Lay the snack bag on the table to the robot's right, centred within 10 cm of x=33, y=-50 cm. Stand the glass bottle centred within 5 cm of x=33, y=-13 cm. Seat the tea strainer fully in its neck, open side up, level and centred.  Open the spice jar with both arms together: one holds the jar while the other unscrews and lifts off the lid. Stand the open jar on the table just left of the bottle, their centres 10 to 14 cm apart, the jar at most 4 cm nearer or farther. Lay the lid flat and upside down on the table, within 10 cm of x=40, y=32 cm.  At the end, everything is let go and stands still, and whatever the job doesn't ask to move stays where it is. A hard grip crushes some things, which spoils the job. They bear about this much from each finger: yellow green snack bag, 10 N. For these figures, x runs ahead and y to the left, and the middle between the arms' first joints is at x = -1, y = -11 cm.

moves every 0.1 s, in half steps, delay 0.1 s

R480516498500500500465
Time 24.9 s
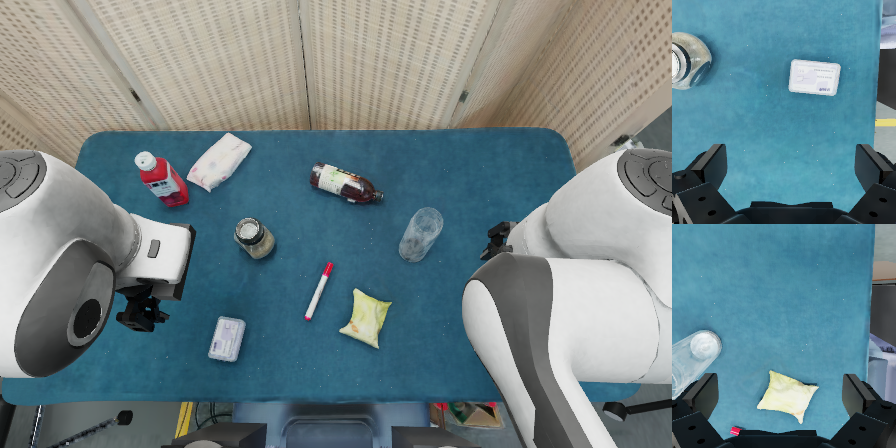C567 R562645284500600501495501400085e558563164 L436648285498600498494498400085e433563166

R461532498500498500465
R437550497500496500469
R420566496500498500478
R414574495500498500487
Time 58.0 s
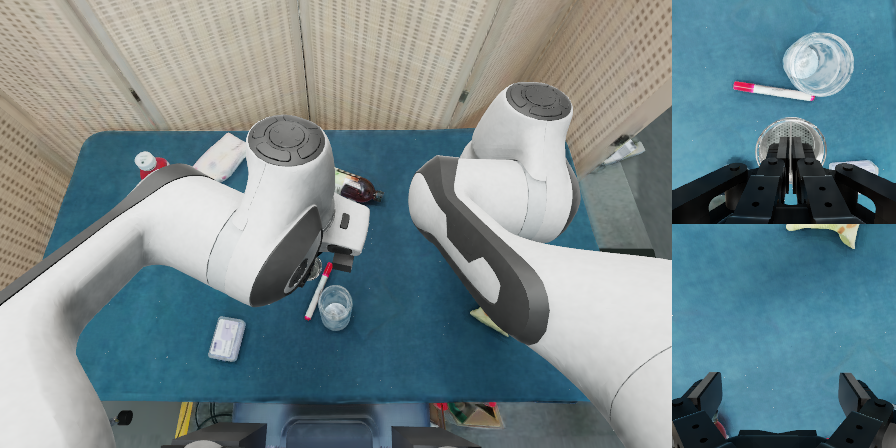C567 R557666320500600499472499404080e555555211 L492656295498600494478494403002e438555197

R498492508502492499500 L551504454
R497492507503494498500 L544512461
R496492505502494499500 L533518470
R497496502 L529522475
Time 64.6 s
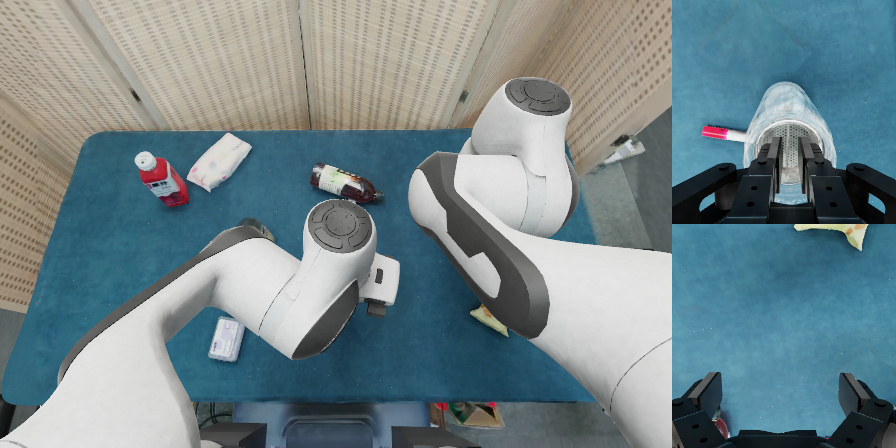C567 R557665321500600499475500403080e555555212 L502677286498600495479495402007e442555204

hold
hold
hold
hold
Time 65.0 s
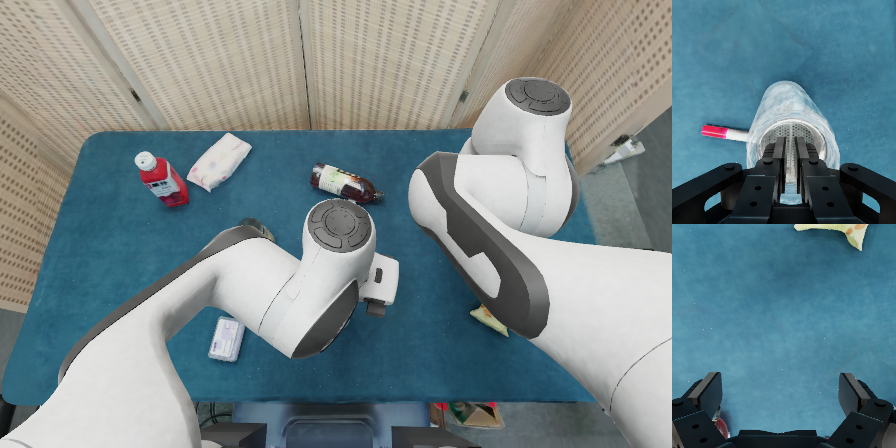C567 R557665321500600499475500403080e555555212 L502677286498600495480495402007e442555203

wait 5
L501484502
L501470502
L500456500
L498446497
R474502504500506500505 L496434493
R450506507500514500505 L494426494
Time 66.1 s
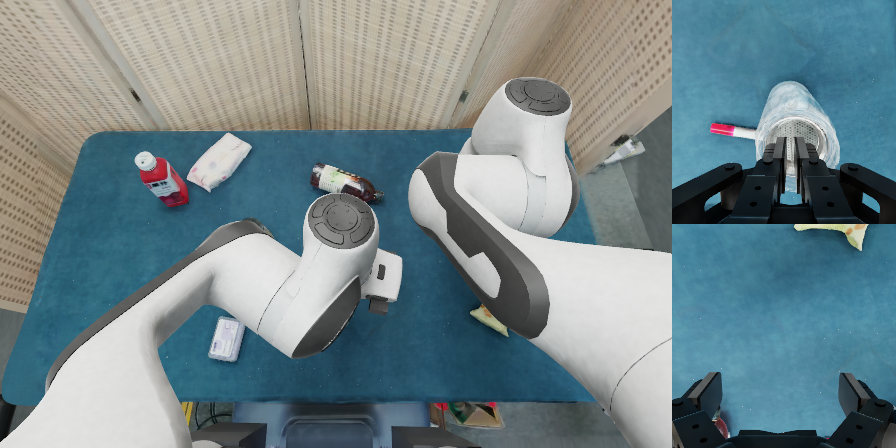C567 R557665321500600499474500403082e555555212 L503671287498600496479496402007e441555200

R423510513500520500500 L474440493496498490540
R405514517500522500500 L453456492494496483540
R397516524501524502500 L433474490493496478540
R424514526501516502500 L439488486494498483540
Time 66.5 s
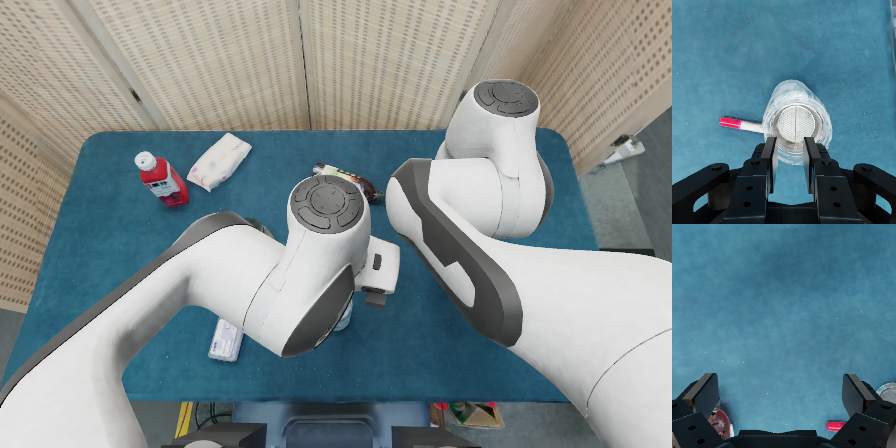C567 R545666321501600499463499407085e554555212 L499663288504600496481497402028e438555195

R428516531501518502500 L432500481496498479540
R425518535503520501500 L428506479496498474540
R413522538503524501500 L419510480497498469540
R423520536503518501500 L431510484500498474531
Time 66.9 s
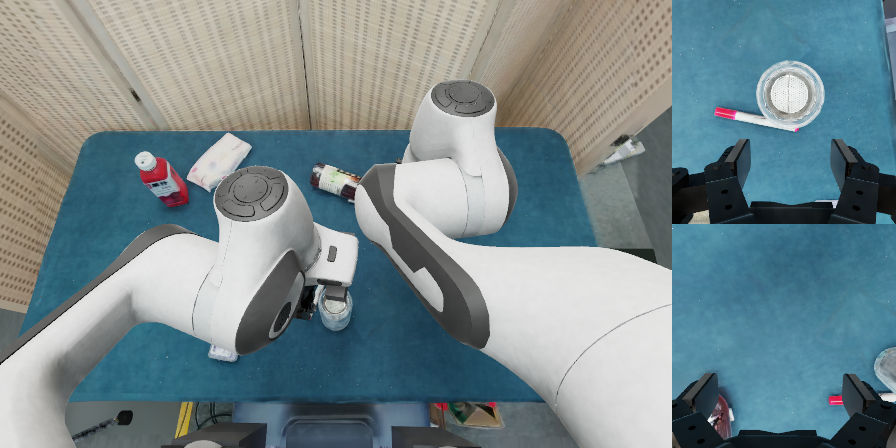C567 R534667322500600499453499412085e553556215 L489663288515599493483496402063e433556189

R419520536503518501500 L429510485501496471522
R416520539503520501500 L429510485500496469513
R408522541503522501500 L423512487500496467500
R422520537503516501500 L438512487502498473500
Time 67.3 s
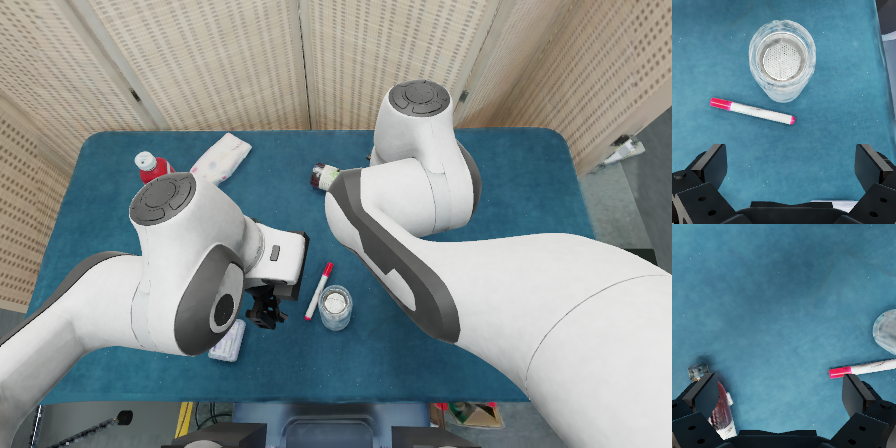C567 R523668323501600499444500417085e553557219 L478664287528596493485497401085e429557185

R419522536501516502500 L440516488501498471500
R414524535501520502500 L445522487501496468500
R405526536501522502500 L439528489500496467500
R420524534501518502500 L450524489501496471500
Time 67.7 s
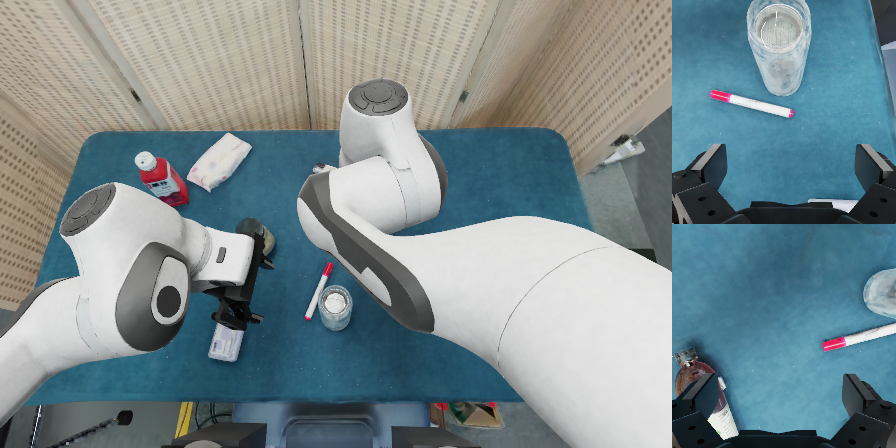C567 R511670325500600499435500424085e552558224 L468666287541591494487499401085e425557183

R416526531501516502500 L456528490501496471500
R413526531503518501500 L465530489500496469500
R403528530503520501500 L464536492499496468500
R415526527503514501500 L471532492497498473500
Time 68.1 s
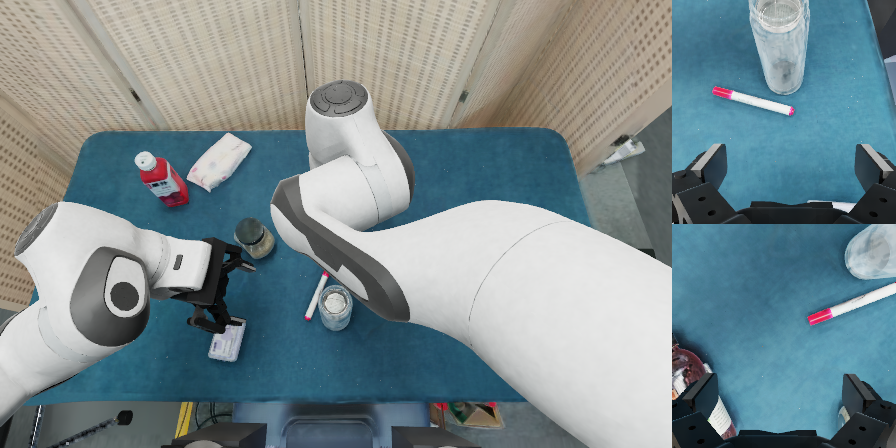C567 R501672326500600499429500430085e551560230 L462669287552585496490501401085e423558184

R413528526501514502500 L472538494496498472500
R410530526501516502500 L475542494497498469500
R401532527500518500500 L472548494495498465500
R418530523500514500500 L480542494495500473500
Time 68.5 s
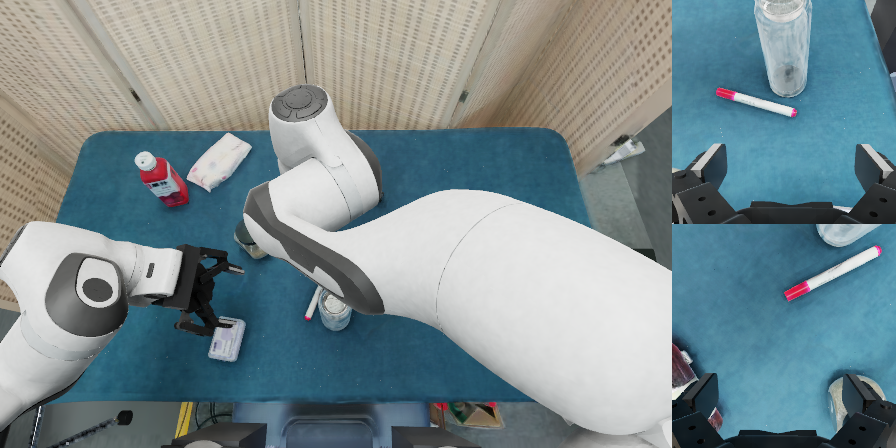C567 R488674327500600500422500437085e549563236 L456674286565576498494503400085e421557190

R415532523500514500500 L481546496495500473500
R414534521500516500500 L484546501495500470500
R407534521499518498500 L480550506496498467500
R423532520499514498500 L481544507497500473500
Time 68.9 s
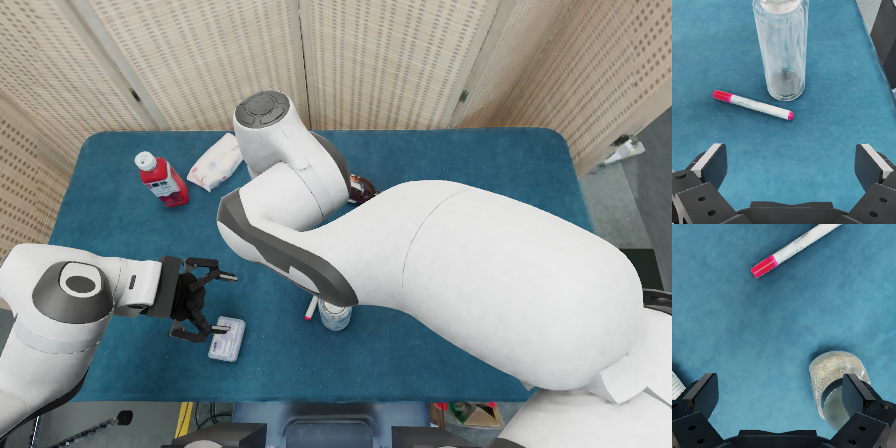C567 R475677327499600500417499444085e545566241 L452680285575566499496502400085e422556200

R420532519501514497500 L478550509496500474500
R420534519500516496500 L479552511496500472500
R417534519500516496500 L477556512495500470500
R425532519500514496500 L476554510497500476500
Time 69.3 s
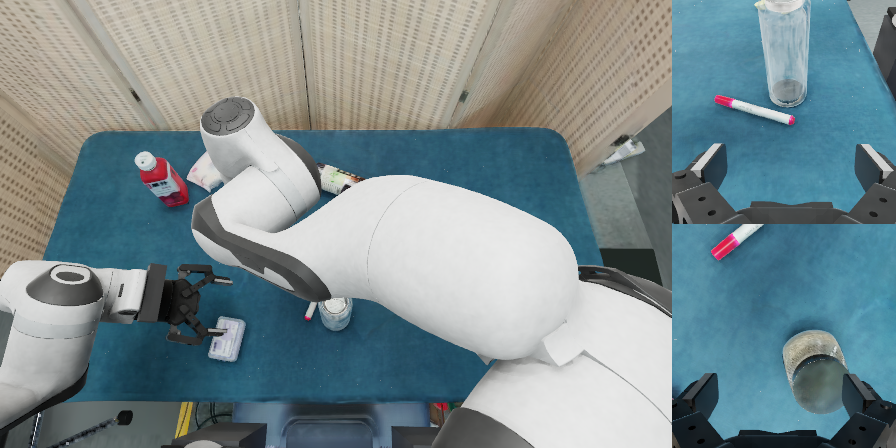C567 R465679326499600500414499450085e541570245 L450685284583556500499502400085e424556213

R441542518500510496500 L473554510496500479500
R456548520500508496500e451540528 L476548510497500480500
R471550521500506496500e453536522 L476540510498500482500
R474548519 L478534509499500484500
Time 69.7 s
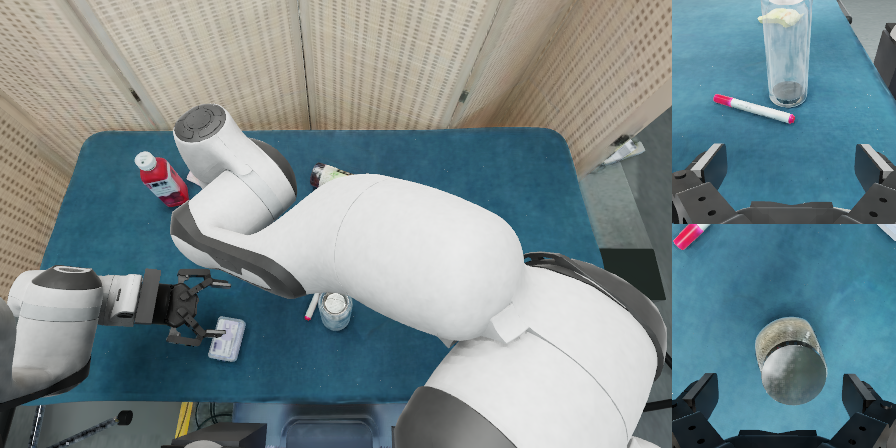C567 R457683326500600500411500455085e537574249 L447691285588547500500500400085e427560231

R472540515 L480528510500500486500
R471534514 L485522510501498487500
R472532515501504502500 L489520509501498487500
R475532516e463522504 L491518508500500488500
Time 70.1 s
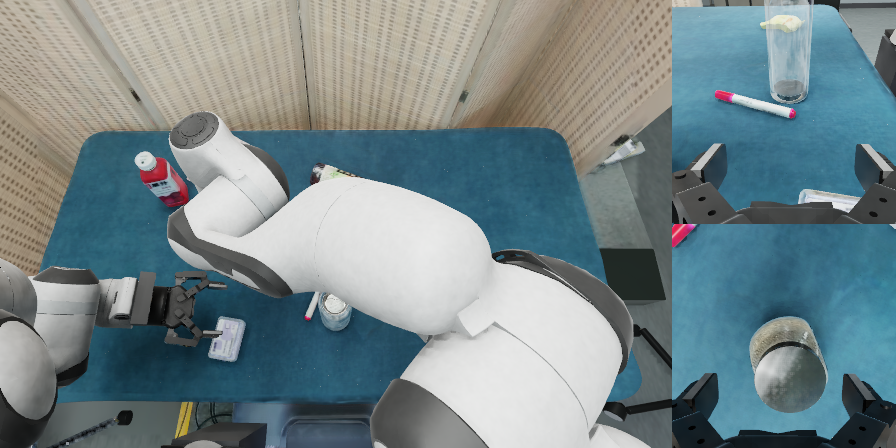C567 R455687327501600499410501456085e532576250 L445695285591541501501500400085e429564242

R475532516e459522502 L491518508500500488500
R474530514 L491516508501500490500
R475524513 L493512507502500492500e493524535
R479520515 L495508508501500494500
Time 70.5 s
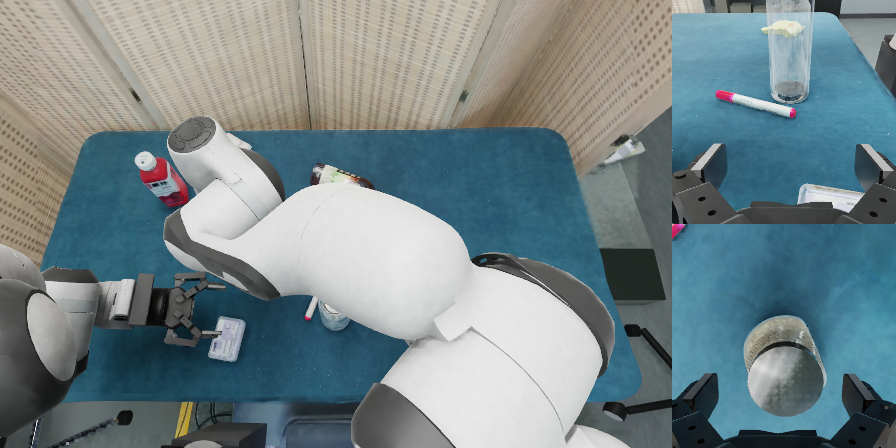C567 R454690326502600499409501458085e530577250 L444697285592538501501499400085e428567247

R485518517 L497504507
R486516518 L498500508
R485516517 L499500506
R483516515 L499502506
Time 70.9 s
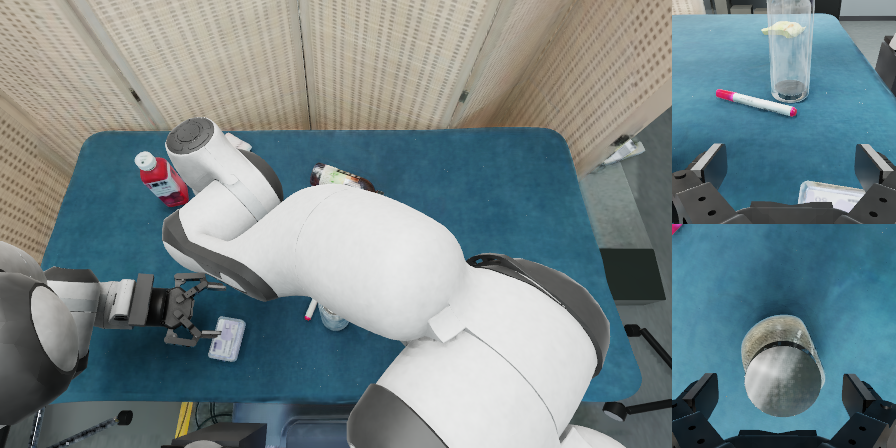C567 R454690327502600500409501458085e529578250 L444697285593537501501500400085e428568248

R486516511 L498504504
R489512509
R494506506
hold
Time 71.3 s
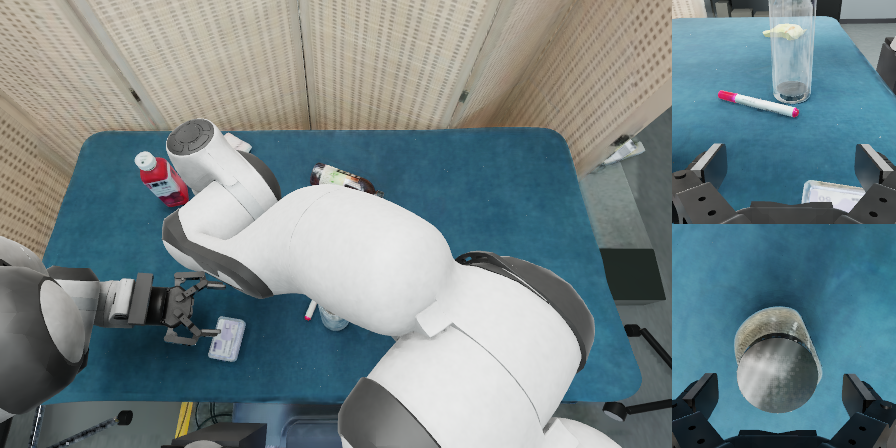C567 R452692328501600500409501458085e528579251 L443698286593536501501500400085e428569250

R501496502
R502494499
R503496498
R504498495
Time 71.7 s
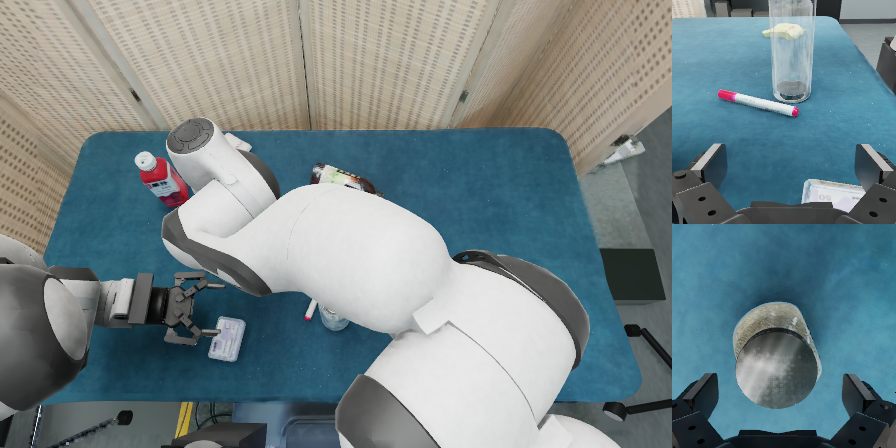C567 R451692329500600500410500457085e527580251 L443698286593536501501500400085e428569250

R504498495
R504498495
R504498495
R504498495
R504498495
R504498495
R504498495
R504498495
R504498495
R502498496
R503496498
R502496499
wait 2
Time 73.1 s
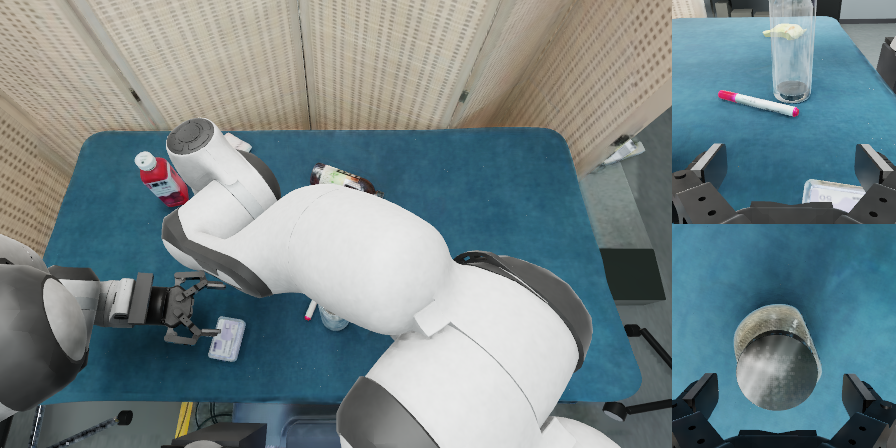C567 R452692329500600500410501457085e528579251 L443698286593536501501500400085e428569250

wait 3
R501512502
R504520502
R503526505
R503526508
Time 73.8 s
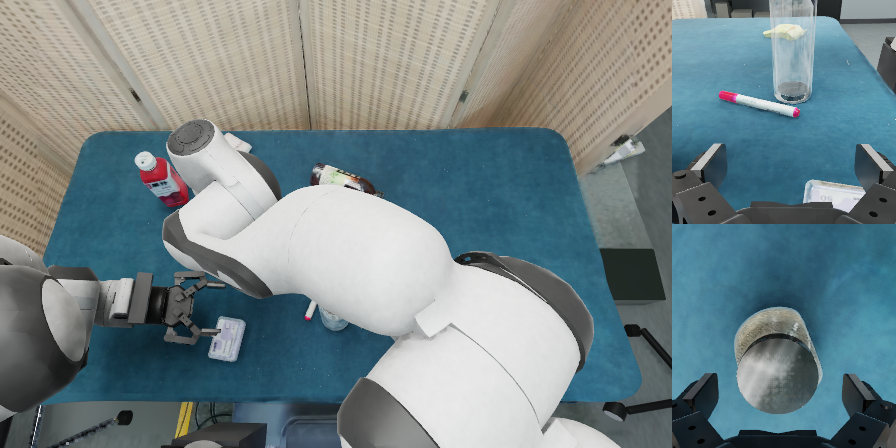C567 R452693328501600499410501457085e527579251 L443698286593536501501500400085e428569250

R499528510e481512500
R494530513e476514499
R491532513
R487532510
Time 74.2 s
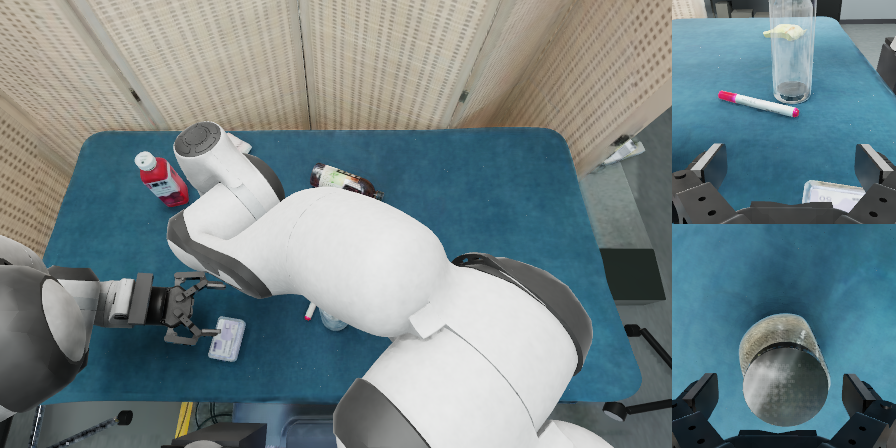C567 R454695328501600499409501458085e527579250 L443698286593536501501500400085e428569250

R485526510
R486522511
R487518513
R489514512
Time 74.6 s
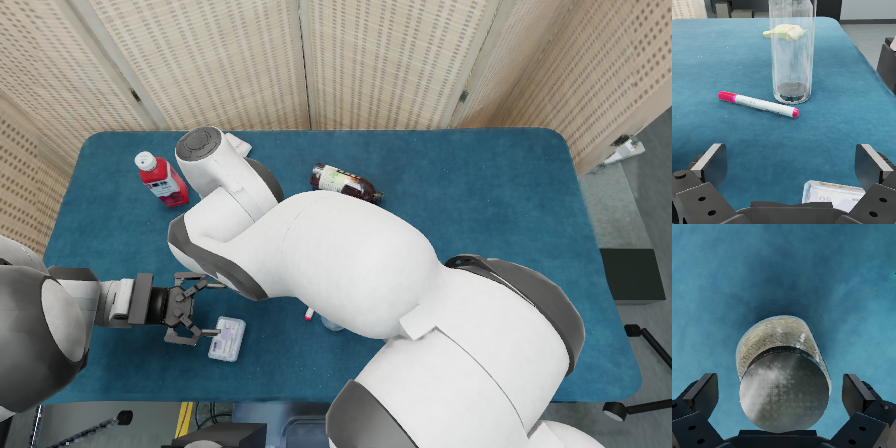C567 R454696327502600499409501458085e526580250 L443698286593536501501500400085e428569250

R489514512502498503460
R489514509501500502460
R491510508501500502460
R493506507501500502460
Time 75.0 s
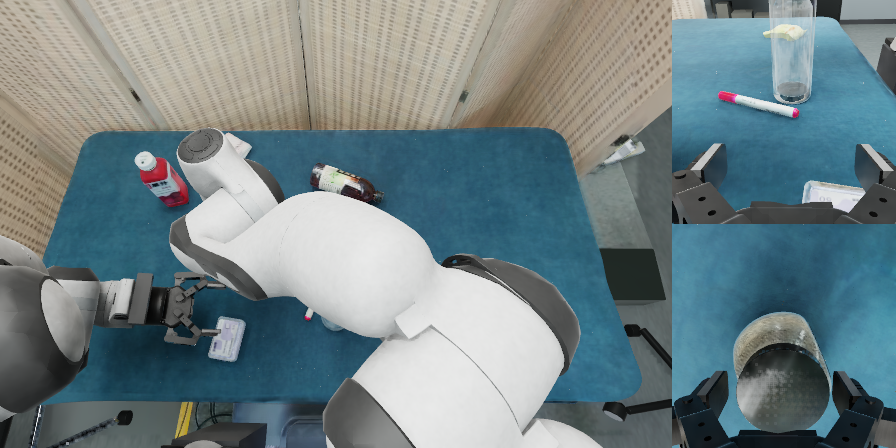C567 R453698328501600499409500458063e525581251 L443698286593536501501500400085e428569250

R494500506500500500460
R496500505500500500460
R498500504500500500460
R499500503500500500460
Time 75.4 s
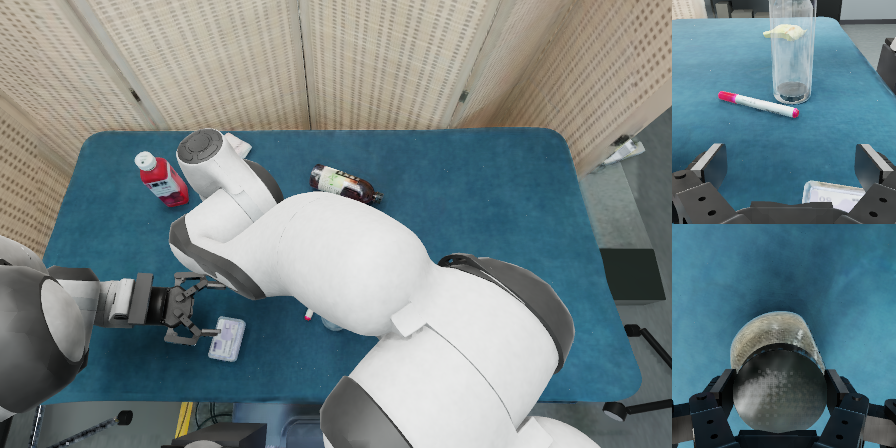C567 R452698329500600500409500457060e524581251 L443698286593536501501500400085e428569250

hold
hold
hold
hold
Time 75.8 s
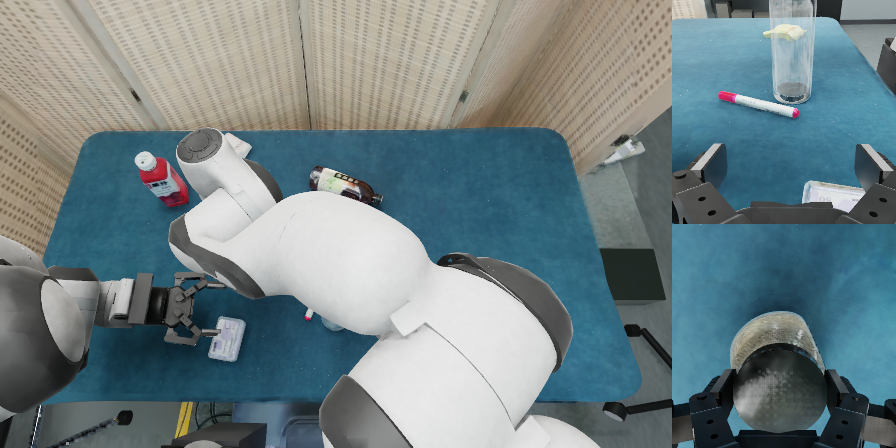C567 R452698329500600500409500457060e524581251 L443698286593536501501500400085e428569250

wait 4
R502478499499494498490
R502454499499490498490
R509438480499480498490
R518424461500474500490
R529430430500468500490
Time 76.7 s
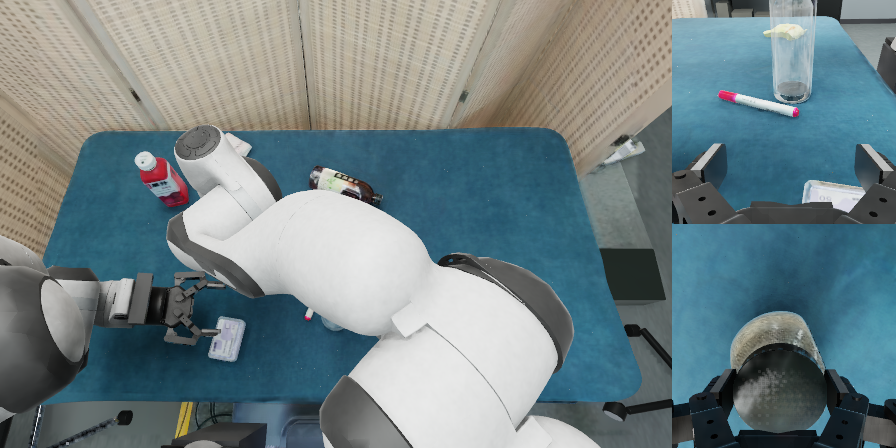C567 R452695329500600500413500450060e525580250 L443698286593536501501500400085e428569250

R541442404500466500490
R549456397499468498490
R554466391500468500490
R555472392501466502490
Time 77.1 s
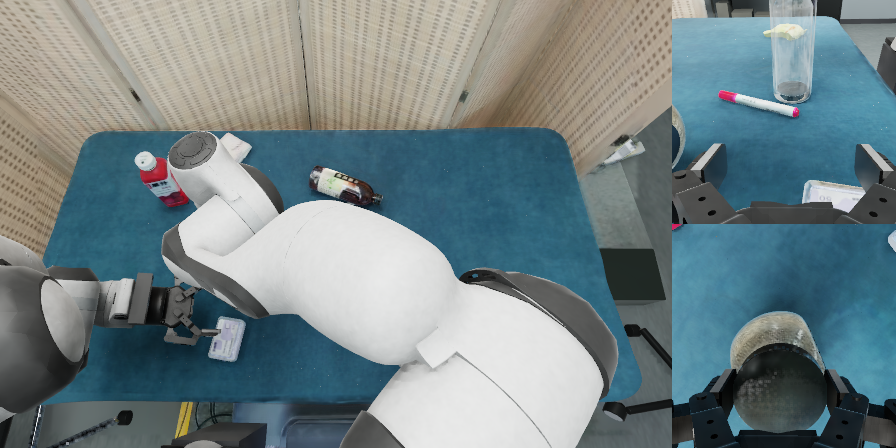C567 R455691318501600499423500436060e529574244 L443698286593536501501500400085e428569250

R552474399502468503490
R554474398504468502490
R555474395504468502490
R553474401505470504490
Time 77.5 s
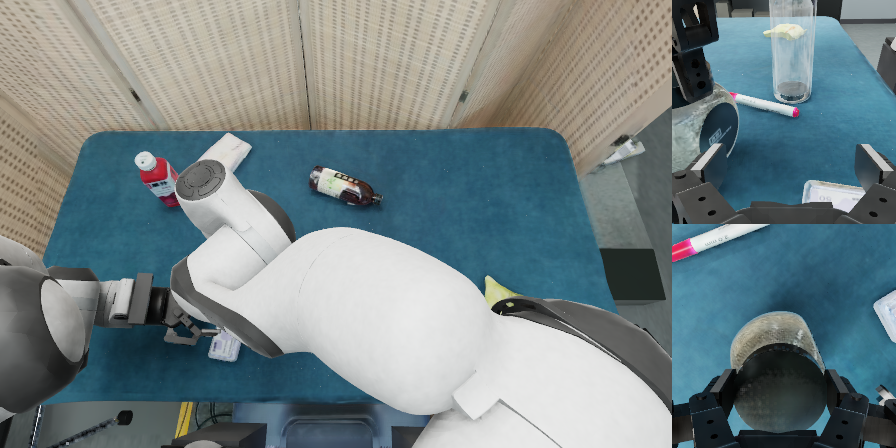C567 R459691307502600498434499425060e532568238 L443698286593536501501500400085e428569250

R553474401505468504490
R553476408505470504490
R551478416506472501490
R542478439506480501490
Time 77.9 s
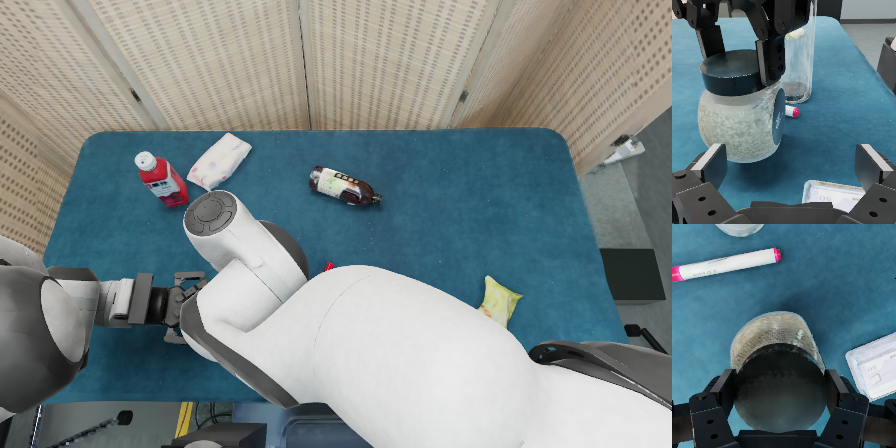C567 R464691295501600497446498416060e536563230 L443698286593536501501500400085e428569250

R538488451507482503490
R531496459507484503490
R530504465507486503490
R526502470506488501490
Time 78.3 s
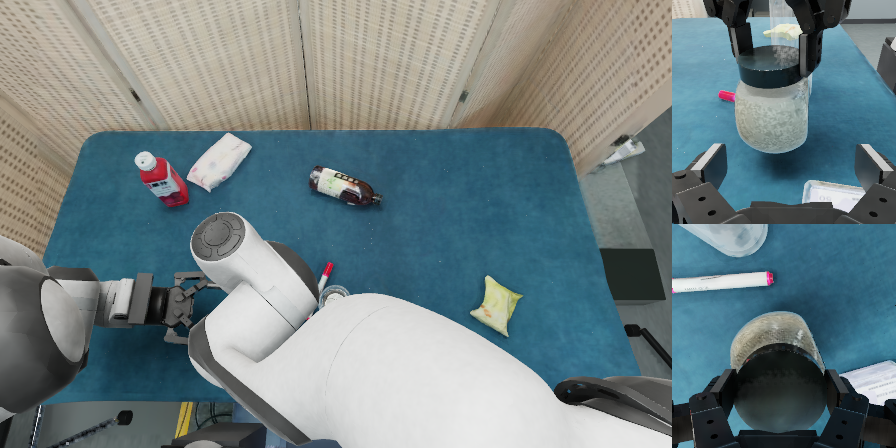C567 R467692288501600498455498411060e539561226 L443698286593536501501500400085e428569250

R521502477506490501490
R517500485506492501490
R514502492506494501490
R512504493506494501490
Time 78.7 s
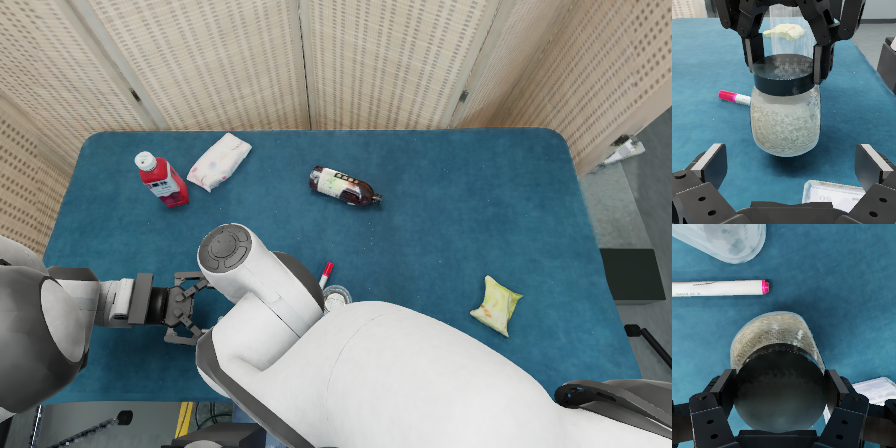C567 R468694286501600498459498409060e539561225 L443698286593536501501500400085e428569250

R511508495506492501490
R511508495506494501490
R510504496506496501490
R511502498
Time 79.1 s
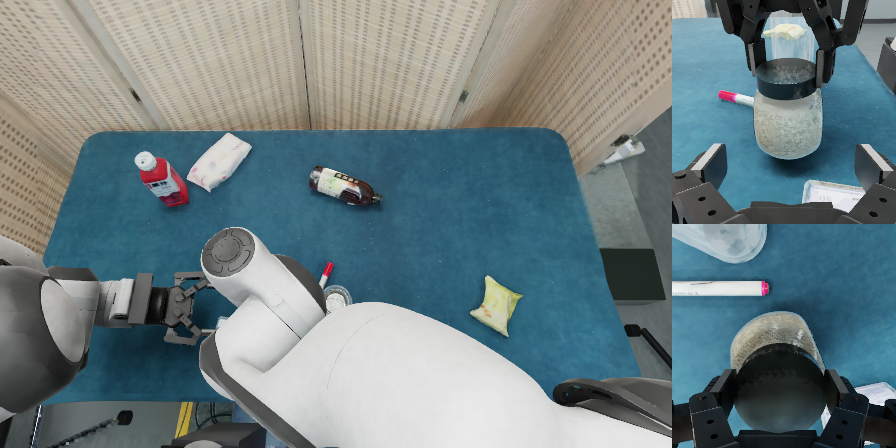C567 R469696285500600498461498408060e538561225 L443698286593536501501500400085e428569250

R511498498
R511496498
R509496499
R511496498
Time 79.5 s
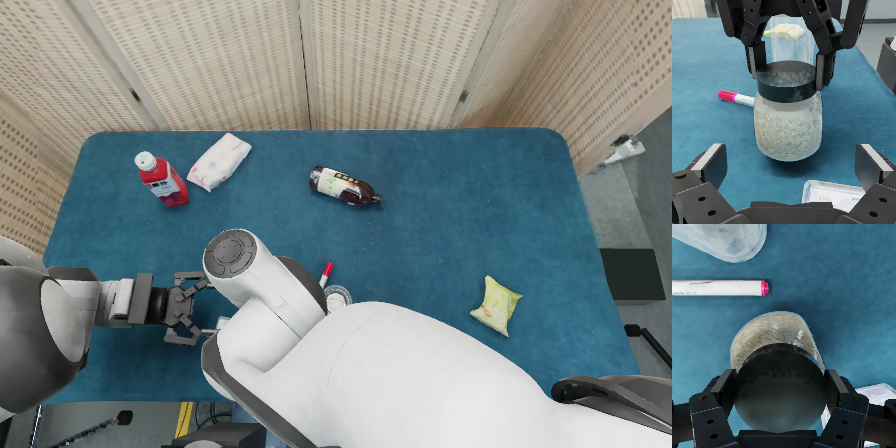C567 R469696285500600498462499408060e538561226 L443698286593536501501500400085e428569250

R508494497
R508492497
R505490497
R503490498
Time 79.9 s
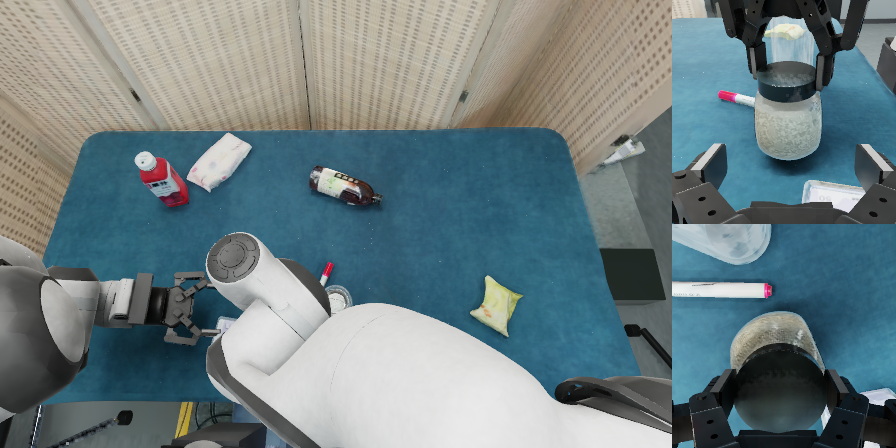C567 R470696285500600500463500407060e539561225 L443698286593536501501500400085e428569250

R502494499
hold
hold
hold
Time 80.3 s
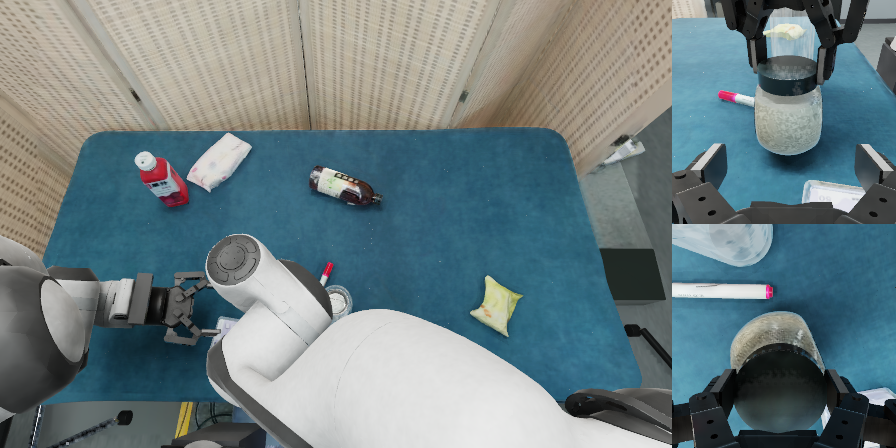C567 R470695285500600501463500407060e540560224 L443698286593536501501500400085e428569250

hold
hold
hold
hold
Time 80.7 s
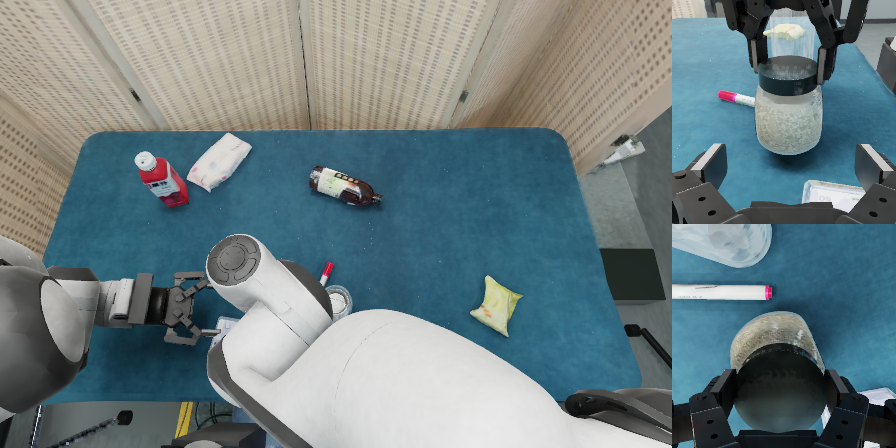C567 R470695285500600501462500407060e540560224 L443698286593536501501500400085e428569250

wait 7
R497504499 L522508501
R498506501 L540516501
R497508502 L568526503
R497510502 L589534506
R495506503 L573530507
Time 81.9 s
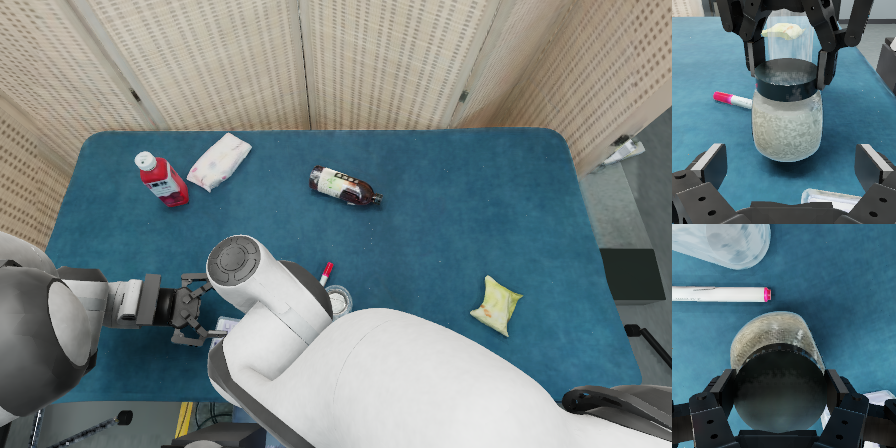C567 R470696284501600500462500407060e539560225 L450700285593536500501499400085e430569250

R495506503 L574532505
R493506504 L573536507
R494508506 L568536507
R493508507 L563538506
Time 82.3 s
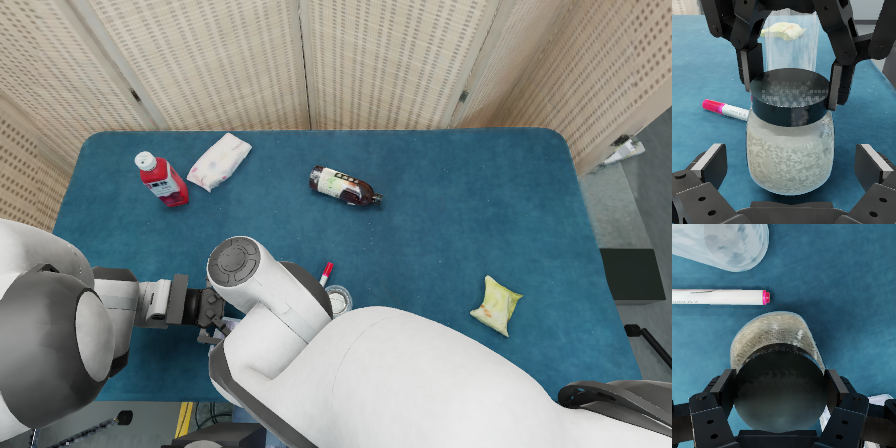C567 R471697284501600500462500407060e539561225 L461703286593536500501498400085e434569251

R493508507 L550536504
R493504507 L541534505
R493502507 L534532505
R493500507 L532532506
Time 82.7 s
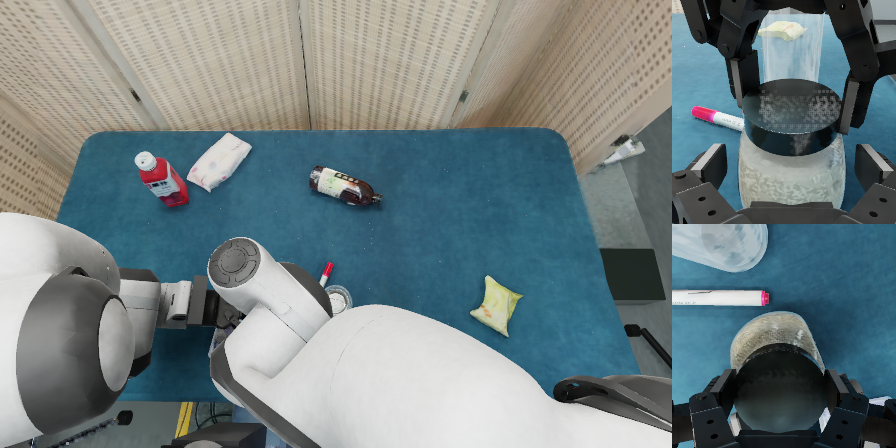C567 R471698284501600499462500407060e539561226 L467705286593536500500498400085e437570252

R493500507 L524528504
R494500506 L515524505
R496502505 L508520505
L506520506
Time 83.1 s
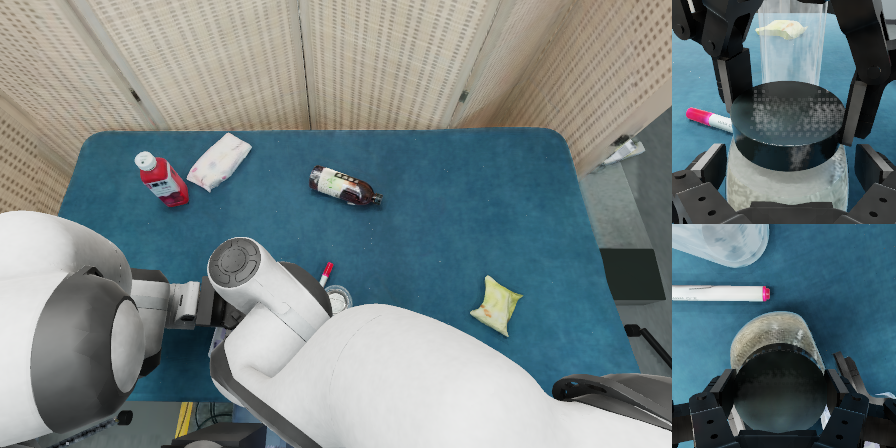C567 R470698285500600500462500407060e539561226 L470706286593536499500498400085e438571253

L506518506504498500460
L506518506504498500460
L505518504504500500460
L503514501502500499460
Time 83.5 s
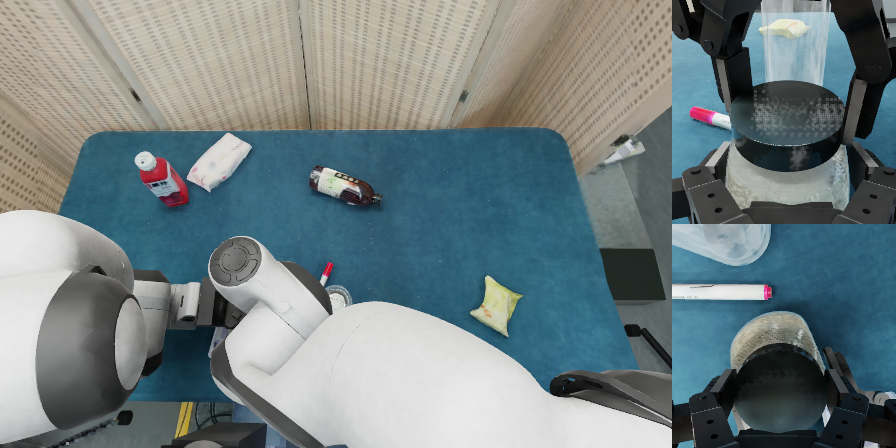C567 R470698285500600500462500407060e538561227 L470707286593536501502499400070e438571253

L505512497502502499460
L505512497502502499460
L505512497502502499460
L505512497
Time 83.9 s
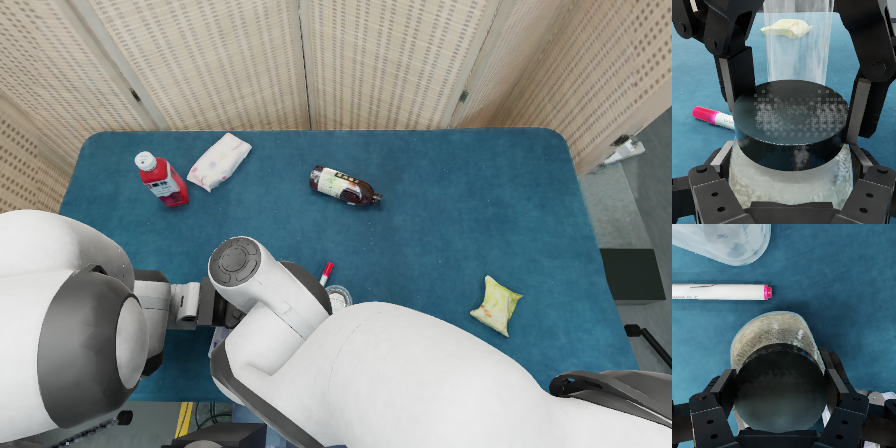C567 R470698285500600500462500407060e538561226 L470707287593536502502500400067e438571253

L505512497
L505512497
L505512497
R499496498 L505512497
R499494498 L505512497
R500494500500482500490 L505512497
R500494500500466500490 L505512497
R500494500500450500490 L505512497
R501494502500444500490 L505512497
R501494502498440501490 L505512497
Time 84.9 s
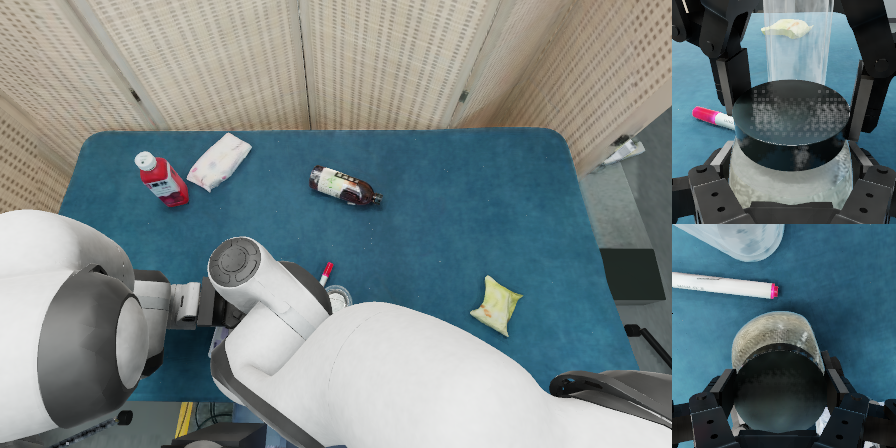C567 R470698285500600501478501402060e538561227 L470707287593536502502500400067e438571253

R499494503498438501490 L503512498
R499494503498438501490 L503512498
R499494503498438501490 L503512498
R499494503498438501490 L503512498
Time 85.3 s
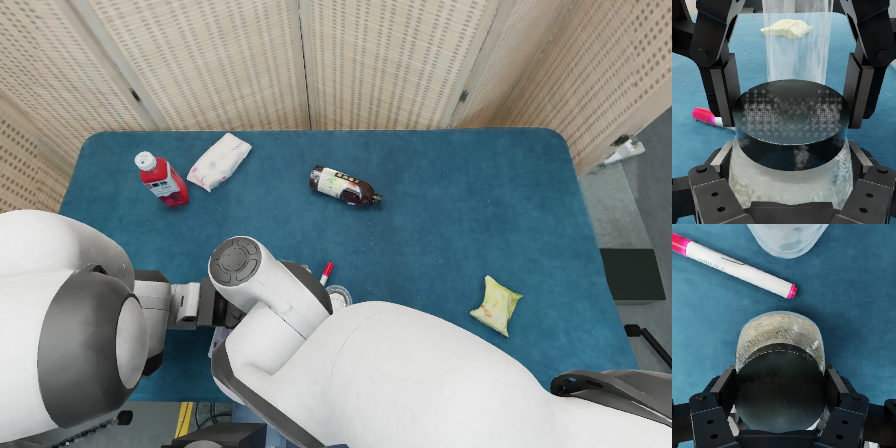C567 R470698285500600501503501400060e539561227 L470707287593536502502500400067e438571253

R499494503499438498490 L503512498
R498496504499438498490 L503512498
R497496502499436498490 L503512498
R497496502497436499490 L503512498
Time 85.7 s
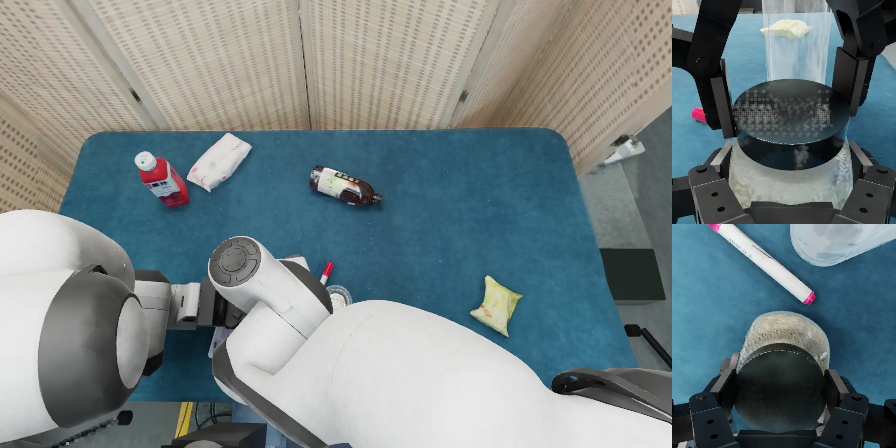C567 R470698285500600501531501405060e539561227 L470707287593536502502500400067e438571253

R497496502497438499490 L503512498
R497496502497438499490 L503512498
R497496502497438499490 L503512498
R497496502497438499490 L503512498
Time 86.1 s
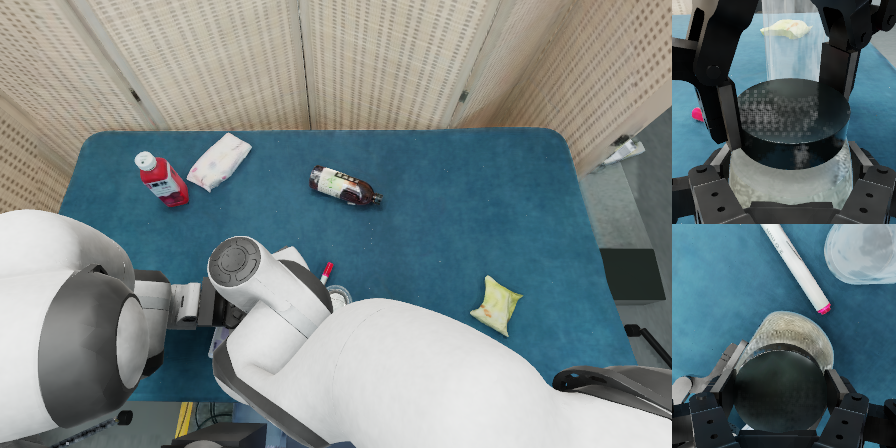C567 R470698286500600501560501420060e539561227 L470707287593536502502500400067e438571253

R497496502497438499490 L503512498
R497496502497438499490 L503512498
R497498502497438499490 L503512498
R497498502497438499490 L503512498
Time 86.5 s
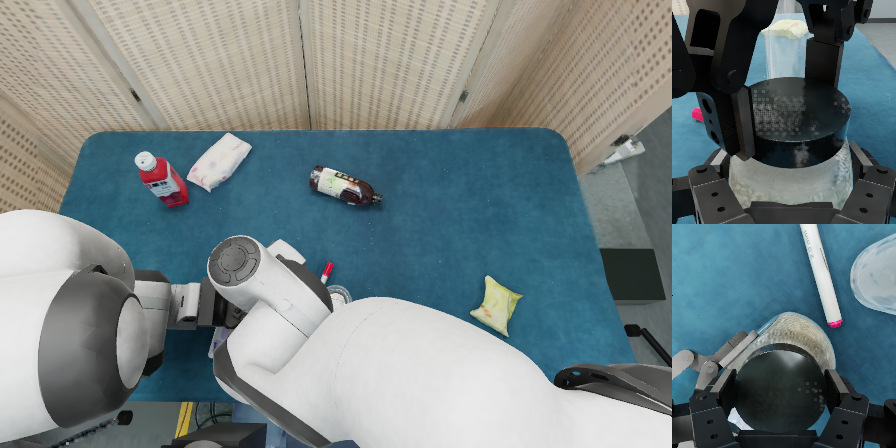C567 R470698286500600502580501440060e540561228 L470707287593536502502500400067e438571253

R497500502497438499490 L503512498
R496500500497438499490 L503512498
R496500500496438498490 L503512498
R496502500494438499490 L503512498
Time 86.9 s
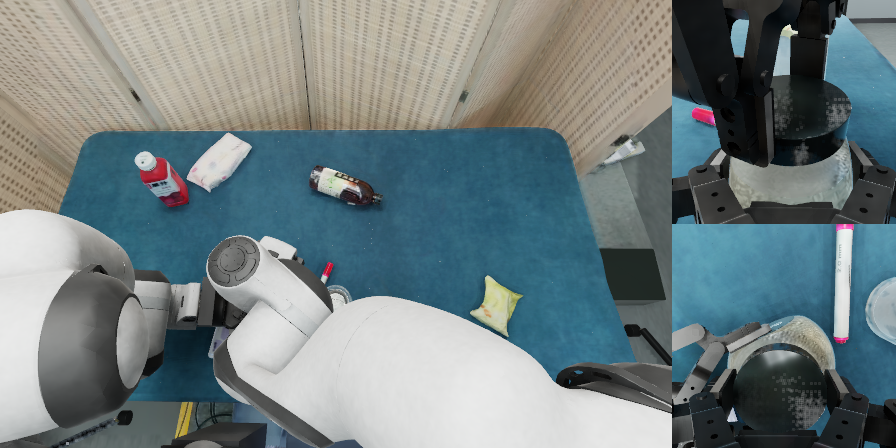C567 R469697286500600502594501465060e540561228 L470707287593536502502500400067e438571253

R496502500494438499490 L503512498
R496504500494438499490 L503512498
R496504500494438499490 L503512498
R496506500494438499490 L503512498
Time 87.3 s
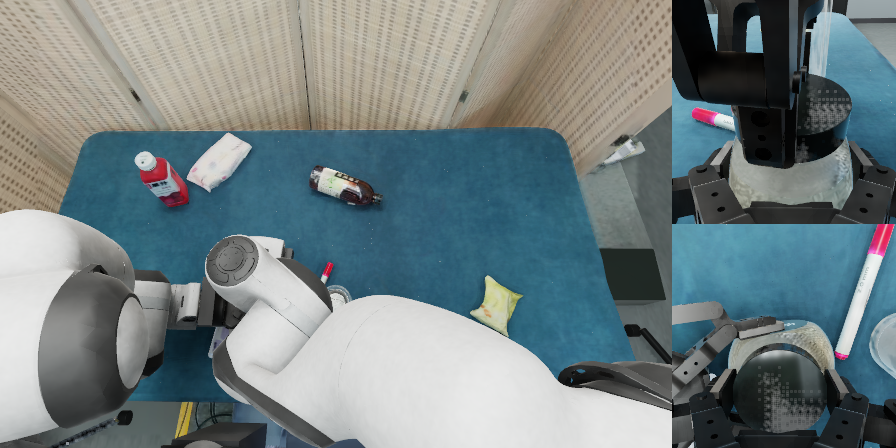C567 R469697286500600502600500490060e540561228 L470707287593536502502500400067e438571253

R496506500494438499490 L503512498
R496498500494454499490 L502512496
R497490499496470500490 L502512496
R497482499496482500490 L502512496
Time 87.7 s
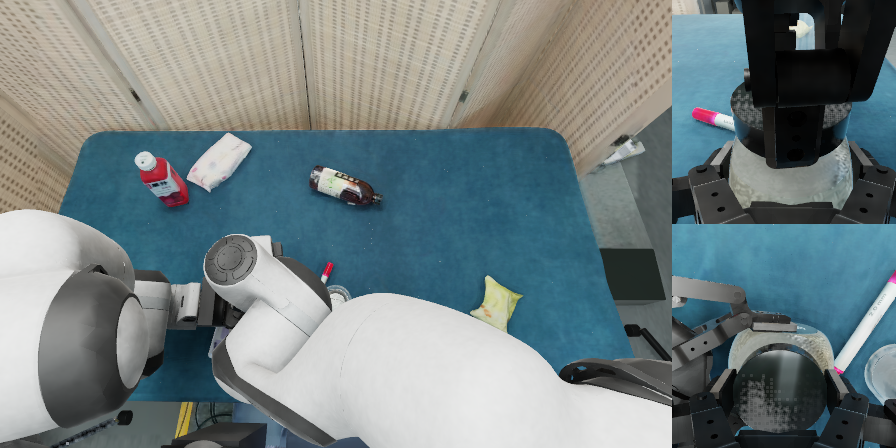C567 R469697286500600502599500515060e541561228 L470707287593536502502500400067e438571253

R497476499496490500490 L502512496
R497472499496492500490 L502512496
R497472499497494499490 L502512496
R497470499 L502512496
